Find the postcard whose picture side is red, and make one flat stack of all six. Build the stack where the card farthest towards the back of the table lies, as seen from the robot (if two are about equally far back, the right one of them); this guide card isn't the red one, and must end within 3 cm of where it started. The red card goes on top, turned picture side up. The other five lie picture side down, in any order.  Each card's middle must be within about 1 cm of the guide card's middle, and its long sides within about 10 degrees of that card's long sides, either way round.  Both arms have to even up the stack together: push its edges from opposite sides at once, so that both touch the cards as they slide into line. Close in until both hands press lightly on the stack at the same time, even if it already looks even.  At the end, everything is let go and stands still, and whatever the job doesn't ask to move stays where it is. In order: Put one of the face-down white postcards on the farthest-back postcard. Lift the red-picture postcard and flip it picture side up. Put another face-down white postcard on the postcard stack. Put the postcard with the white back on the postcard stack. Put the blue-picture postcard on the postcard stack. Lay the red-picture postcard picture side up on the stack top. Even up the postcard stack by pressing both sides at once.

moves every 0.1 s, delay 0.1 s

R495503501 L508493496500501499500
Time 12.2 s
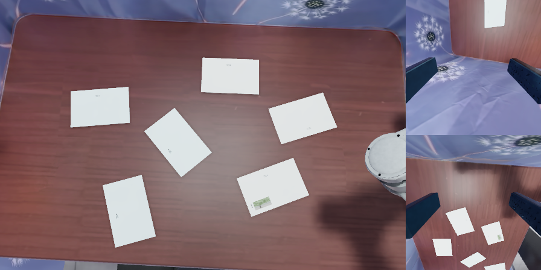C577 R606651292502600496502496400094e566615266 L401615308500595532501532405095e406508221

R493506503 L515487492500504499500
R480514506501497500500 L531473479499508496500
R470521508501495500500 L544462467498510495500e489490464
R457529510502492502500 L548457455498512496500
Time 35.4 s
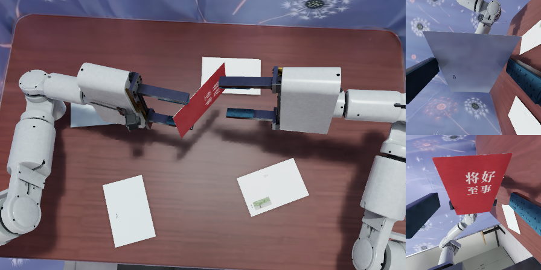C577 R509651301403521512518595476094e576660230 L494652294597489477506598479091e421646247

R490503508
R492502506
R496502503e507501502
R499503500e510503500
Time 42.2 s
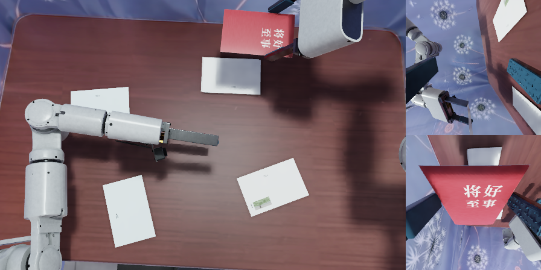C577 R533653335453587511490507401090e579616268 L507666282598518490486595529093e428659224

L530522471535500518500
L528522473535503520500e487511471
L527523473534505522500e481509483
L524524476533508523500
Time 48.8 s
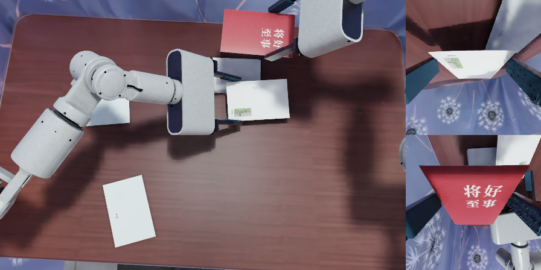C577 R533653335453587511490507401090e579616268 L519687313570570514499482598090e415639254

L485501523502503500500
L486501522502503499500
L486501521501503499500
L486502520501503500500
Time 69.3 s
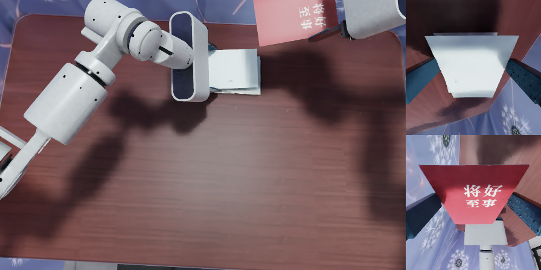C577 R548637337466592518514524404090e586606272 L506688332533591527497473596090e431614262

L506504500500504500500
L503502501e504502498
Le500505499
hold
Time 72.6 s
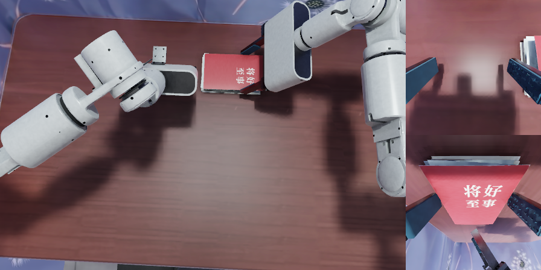C577 R524691331451587503496501400090e575626262 L477690334502585552600501496093e414624263

R500503500 L500498502
hold
hold
hold
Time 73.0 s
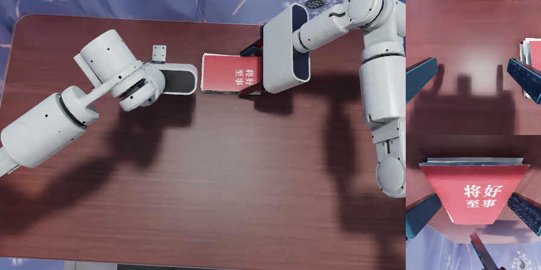C577 R524693331451587503496501400090e575627262 L477689334502585553600500496093e414624263

hold
R500500500499500500514
R500500500499500500505
hold
hold
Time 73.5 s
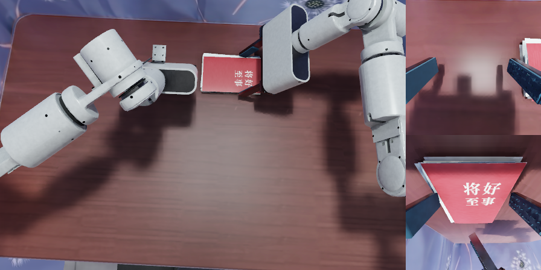C577 R524693330450587502496500400094e575626263 L477689334502585553600500496093e414624263

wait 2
R501496500501499500500
R502491500502498499500
R508488499505490496500
R513487499508483493500
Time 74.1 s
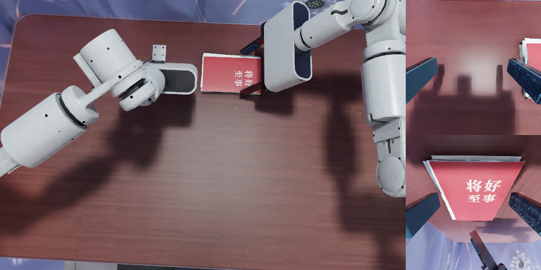C577 R524691331451587502500502400094e575626263 L477689334502585553600500496093e414624263

R520488500511475490500
R525491499514468488500
R528495499513464487500
R528498498511463486500
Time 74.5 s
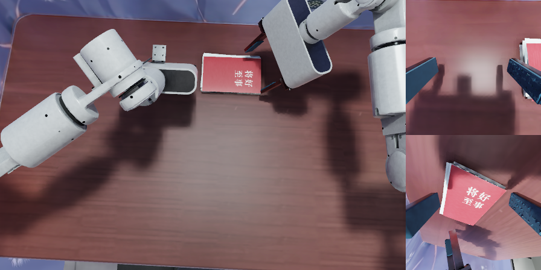C577 R532686330464593501542517411094e578623265 L477689334502585553600500496093e414624263

R529499499510462486500
R529501499508462486500
R528504499506463487500
R527505499504464487500
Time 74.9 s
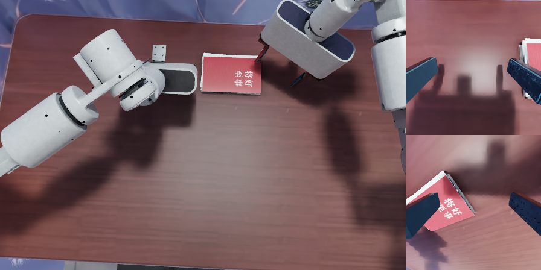C577 R544687329484599500587514452094e581619267 L477689334502585553600500496093e414624263

R523506499502471489500
R518507499501476492500
R511507499500485495500
R506507500500492497500e495501499
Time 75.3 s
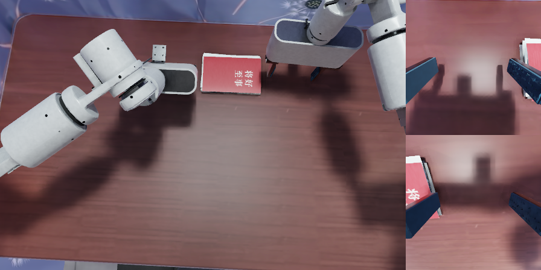C577 R553690328498600500600502491094e582617267 L477689334502585553600500496093e414624263

R503504500500496499500
hold
hold
hold
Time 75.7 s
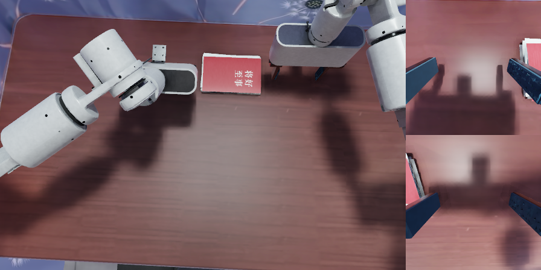C577 R555691329501600500600499496094e581617267 L477689334502585553600500496093e415624263

R497503500 L504504499
R495506499 L508508498
R493509499 L509510498
R493511500 L508511499
R493509500 L507509499
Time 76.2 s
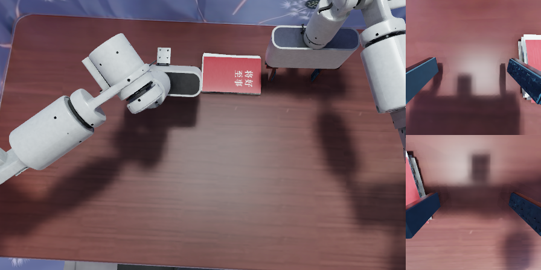C577 R553694329501600500600499497094e580617267 L480692334501585553600501496093e417625262

R493507500 L508507499e511506494
R493505500 L507504500e510506494
R493503501 L506503499
R494501501 L506501500
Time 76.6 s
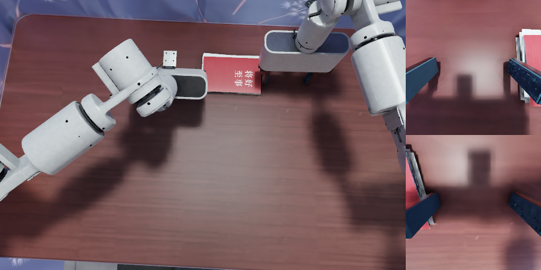C577 R551697328501600499600499497094e578617267 L482695334501585553600501496093e420627260

R495500500 L506501500
R496500500 L505500500
R496500500 L504500500
R497499500 L503500500
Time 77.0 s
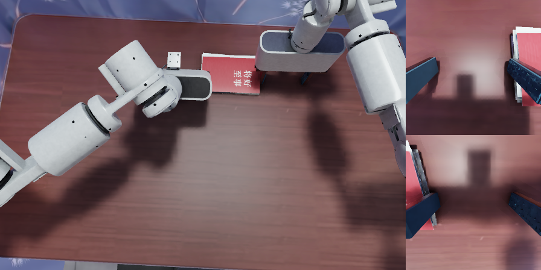C577 R548697328501600499600499497094e576615267 L484696333501585552600501496093e423626259

R498500500 L502500500
Re497494501
Re498495501
hold
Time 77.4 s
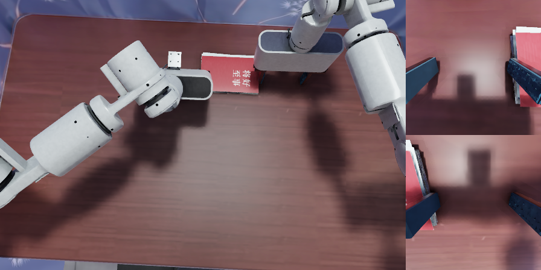C577 R548697328501600499600499496094e575614267 L484696334501585553600502496093e424626259

hold
hold
R503499500 L498499500
R506499500 L495499500
R511495498 L488495499
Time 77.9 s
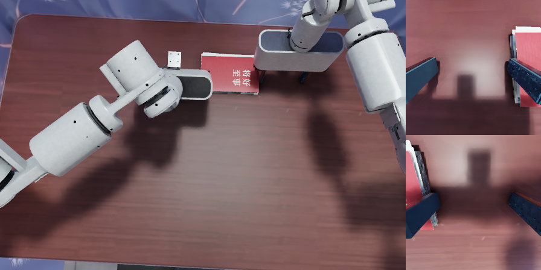C577 R548697329500600500600500496094e576614267 L484695334501585553600501496093e423626259

R515491497 L483490498
R518481495 L482481496
R516472493 L483472495
R513468492 L487468494
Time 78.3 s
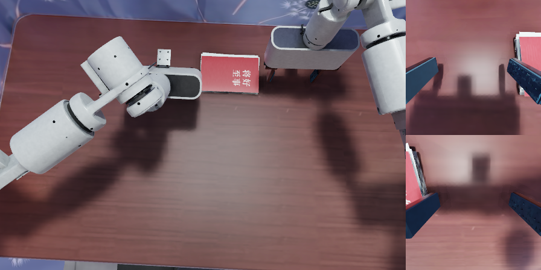C577 R552692327500600500600500497094e581618267 L479691333502585553600501495093e417627261

R509467492 L490466494e493496504
R506472493 L493471495e498498502
R504478495 L495478496
R503485497 L497486497
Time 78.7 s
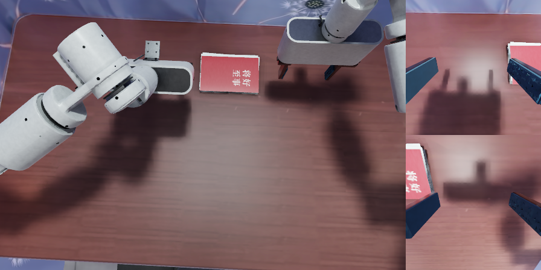C577 R557678324500600499600500497094e586619267 L475676330502585553600500496093e413624263

R502491498 L498490499
R501496499 L499495499
Le503504498
Le503504498
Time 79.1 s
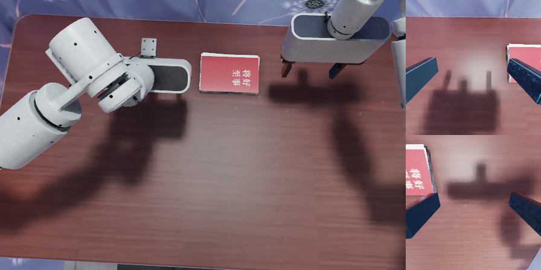C577 R557675323500600500600500497094e587618268 L475673329502585553600501496093e412623264

hold
hold
hold
hold
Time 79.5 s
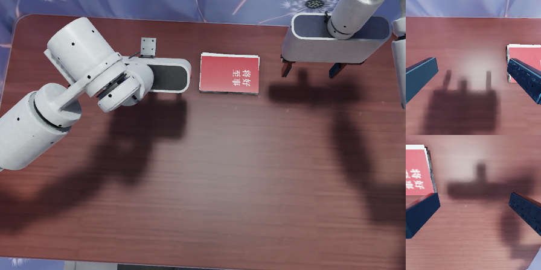C577 R557675323500600500600500497094e587618268 L475673329502585553600501496093e413624264

hold
hold
hold
hold
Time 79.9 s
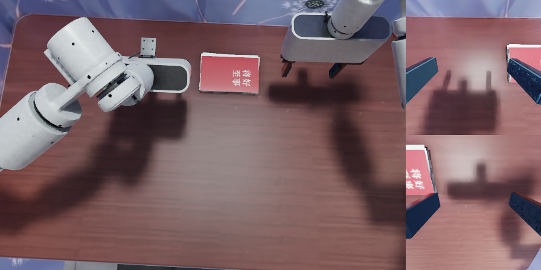C577 R557674323500600500600500497094e587618268 L474673329502585553600501496093e413624264

hold
hold
hold
hold
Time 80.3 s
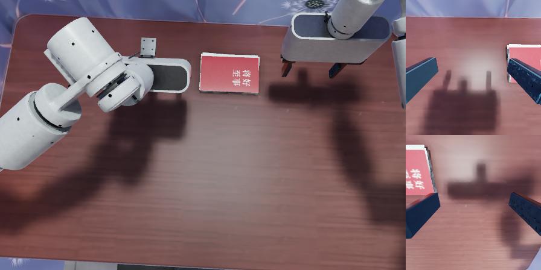C577 R557674323500600500600500497094e587618268 L474673329502585553600501496093e413624264

hold
hold
hold
hold
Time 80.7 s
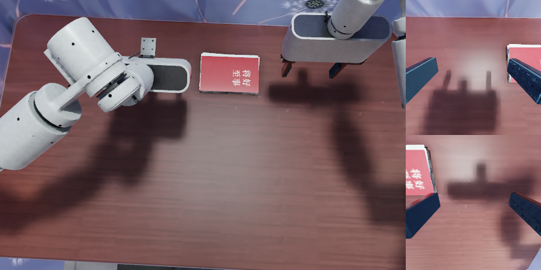C577 R557674323500600500600500497094e587618268 L474673329502585553600501496093e413624264

done
